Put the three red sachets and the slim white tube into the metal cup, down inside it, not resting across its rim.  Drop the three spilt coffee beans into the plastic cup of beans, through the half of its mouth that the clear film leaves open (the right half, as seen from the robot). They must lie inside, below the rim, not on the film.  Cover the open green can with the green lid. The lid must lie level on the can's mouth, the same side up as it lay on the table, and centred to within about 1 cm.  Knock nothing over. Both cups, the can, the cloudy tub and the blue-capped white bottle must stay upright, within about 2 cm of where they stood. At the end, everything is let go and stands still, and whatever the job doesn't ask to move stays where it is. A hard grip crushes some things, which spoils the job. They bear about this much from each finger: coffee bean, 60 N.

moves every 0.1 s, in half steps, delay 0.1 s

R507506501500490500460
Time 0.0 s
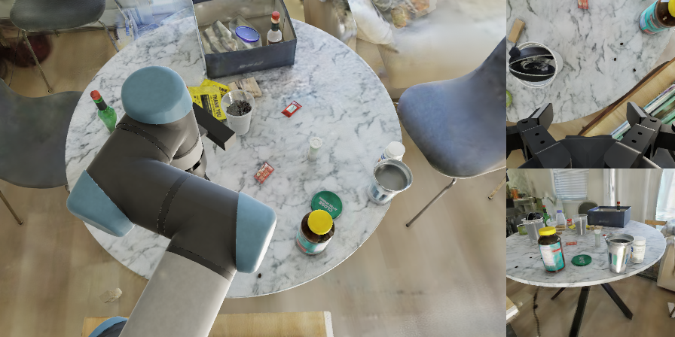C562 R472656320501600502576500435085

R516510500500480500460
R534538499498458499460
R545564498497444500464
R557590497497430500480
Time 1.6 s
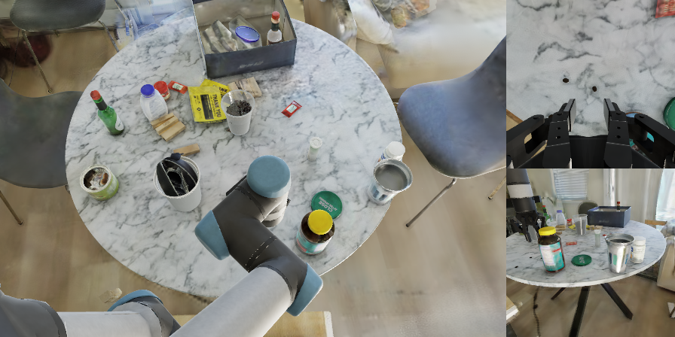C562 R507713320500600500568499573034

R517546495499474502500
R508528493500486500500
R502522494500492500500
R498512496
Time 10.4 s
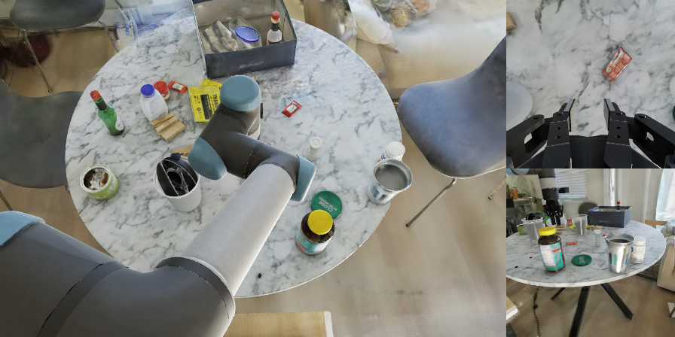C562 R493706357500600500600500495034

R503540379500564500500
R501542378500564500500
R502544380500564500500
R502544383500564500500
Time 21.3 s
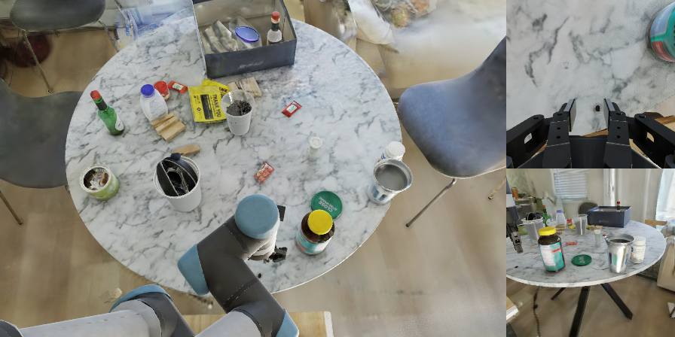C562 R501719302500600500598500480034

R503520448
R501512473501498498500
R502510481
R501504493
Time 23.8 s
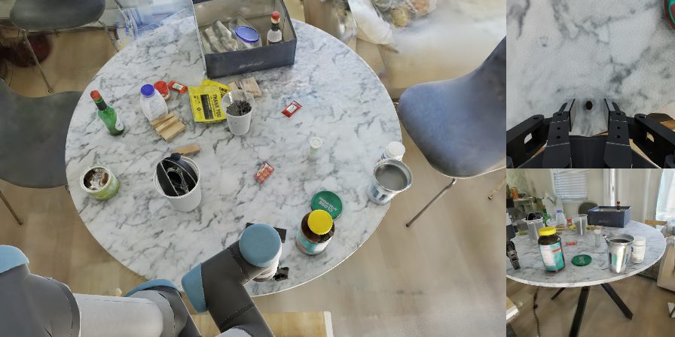C562 R503732296501600500598499482034

hold
R499502502499500502466
R500502500499500502466
R500500500500500500467
R500498500500500500482
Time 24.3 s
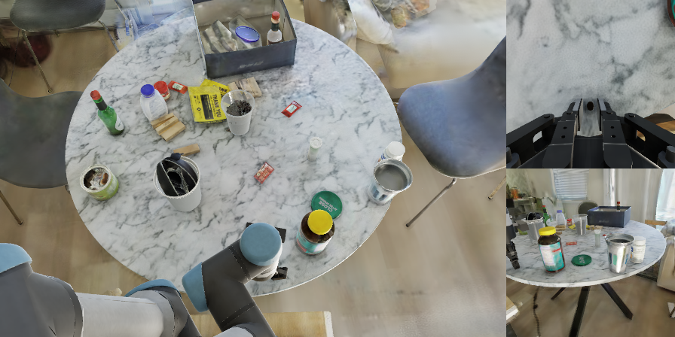C562 R503733296500600500598500482012

R500500500500500500493
R502500501500500500493
R503500500500500500493
hold
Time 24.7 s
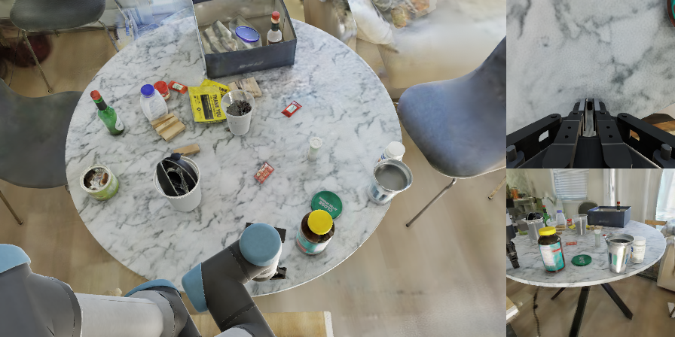C562 R503733296500600500598500482007

hold
hold
hold
R499486507
R500470516
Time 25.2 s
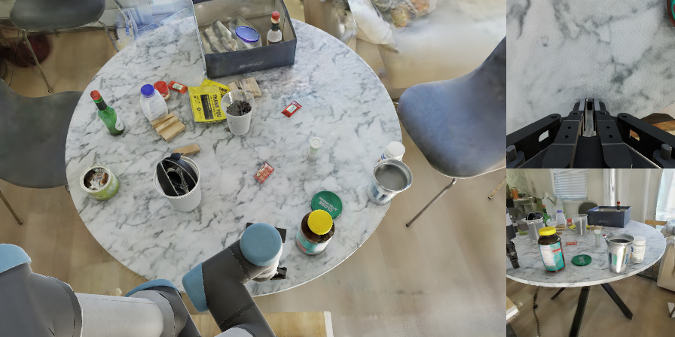C562 R503732296500600499598500482007

R497448552501496498493
R493438582501494498493
R488434616500492500493
R488438629500492500493
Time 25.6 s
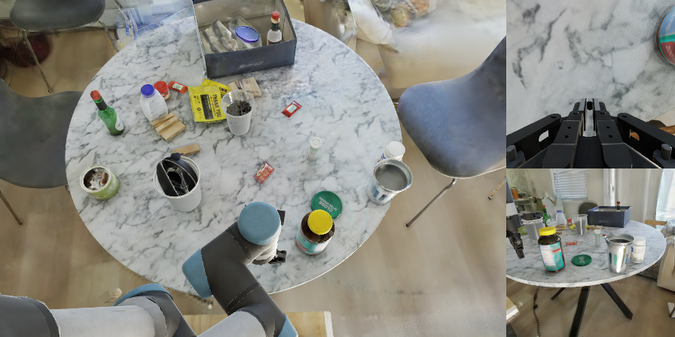C562 R502723306500600500599500484007

R488444639500490500493
R486448641500490500493
R486454641499490502493
R487456644500492500493
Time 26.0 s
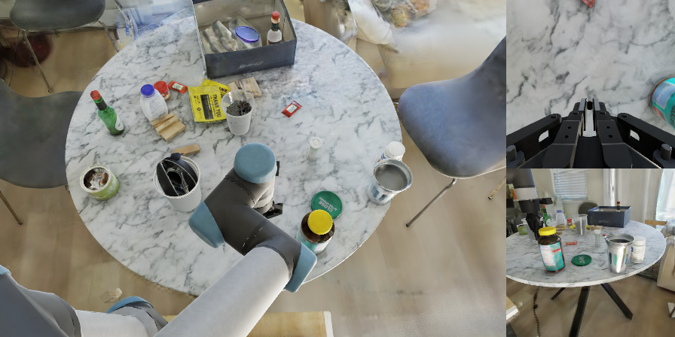C562 R500713331500600500599500490007

R487460644500490500493
R486460645500490500493
R486464645499490502493
R486466645500492500493
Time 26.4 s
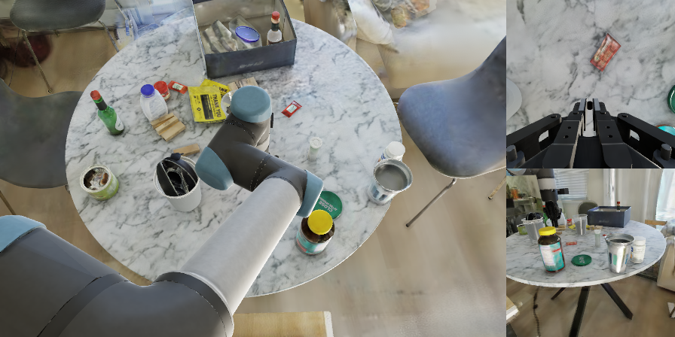C562 R498705358500600500600500496007

R486470645500490500493
R484472647500490500493
R486478645499490502493
R485484642500490500493
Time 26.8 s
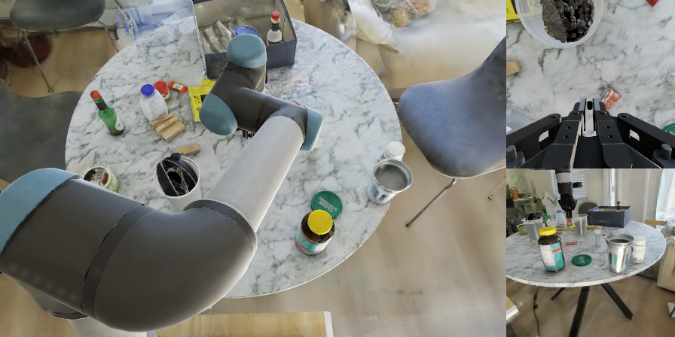C562 R496699384500600500600500502007

R487492621500492500493
R488498604500494500493
R492508571
R493514551499496502493
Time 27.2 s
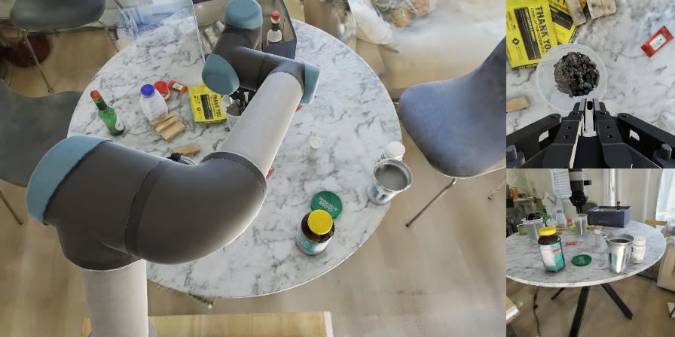C562 R494698406500600501600500506007

R494516523
R494514513
R496510502
R496506502
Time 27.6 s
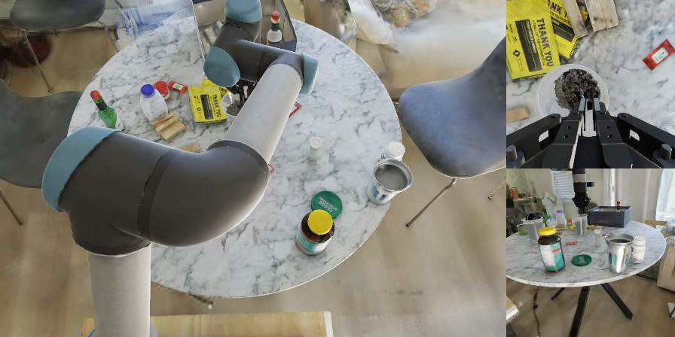C562 R493700411500600500600500507007

hold
hold
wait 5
R500498500500500500527
R502496501500500500527
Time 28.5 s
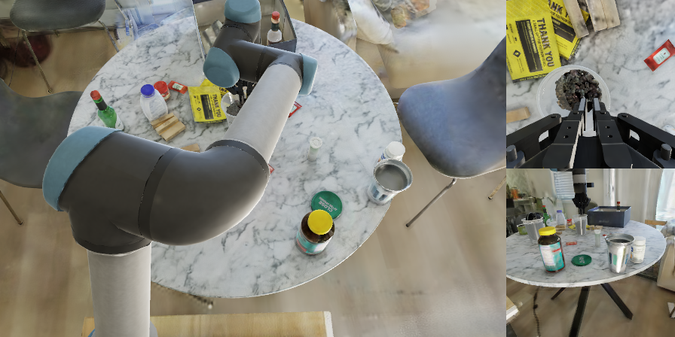C562 R493700411499600500600501508007

R502496501500500500527
R500498500501500498516
hold
hold
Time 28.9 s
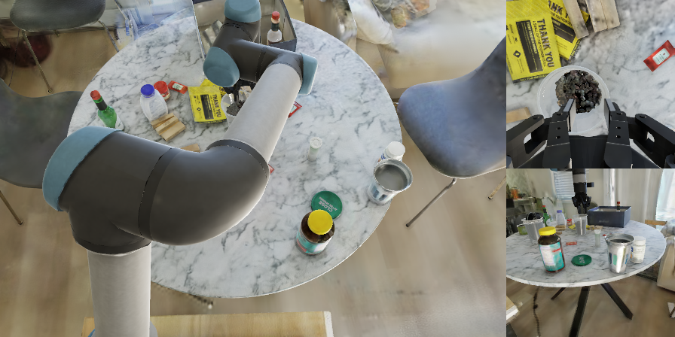C562 R493700411500600500600500508034

hold
hold
hold
hold
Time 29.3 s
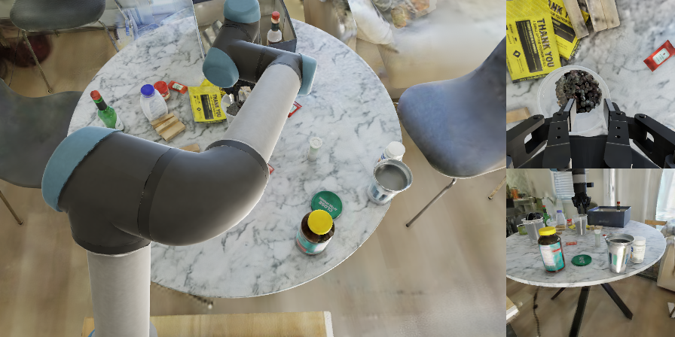C562 R493700411500600500600500508034

hold
R512492494500498500524
R522484489500494500524
R552484470500486500524
R574490457498480499512
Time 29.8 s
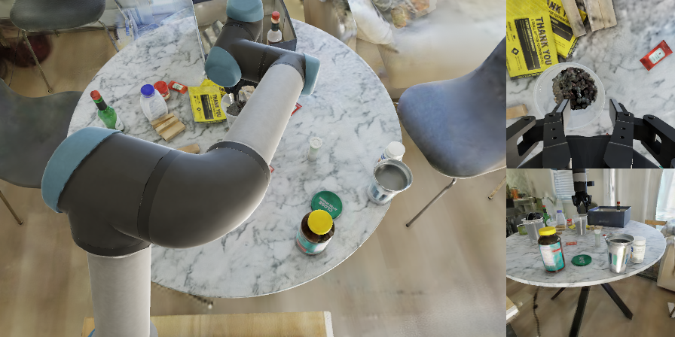C562 R496698410500600500599500510052

R600498440497474500500
R611502436500472500500
R619508429500470500500
R619512432500470500500
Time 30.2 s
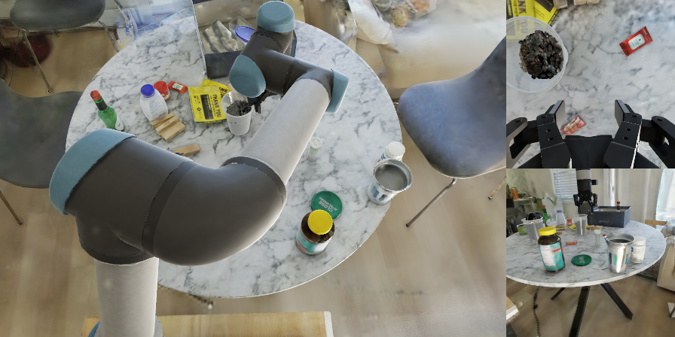C562 R513698399500600500597500526058

R612514434500470500500
R608516436500472500500
R590516446500478500500
R576516456500482500500
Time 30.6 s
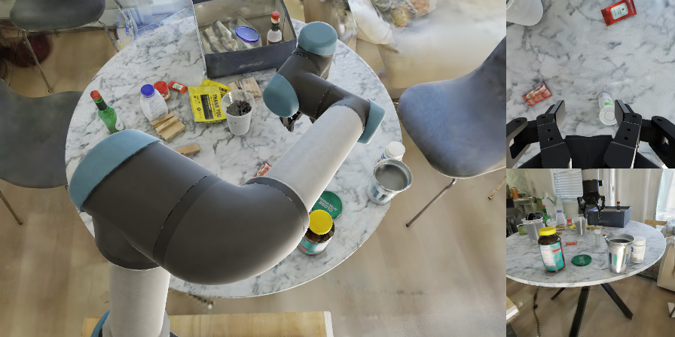C562 R533700388500600500590500543058

R552514470500488500500
R539512477500490500500
R520508488
R512510492
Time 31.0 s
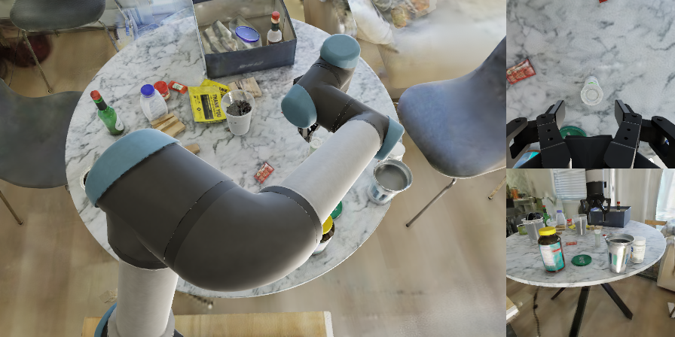C562 R542702382501600500586499550058

R504508495
R503506497
R501506498
R501506498
R501504498
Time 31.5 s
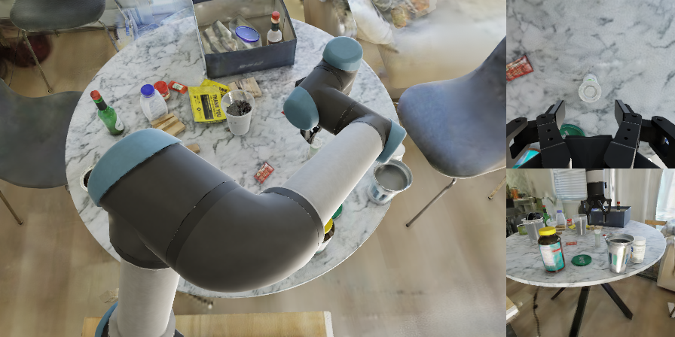C562 R543703382501600500586499551058

hold
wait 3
R496518505
R494536511
R493548512
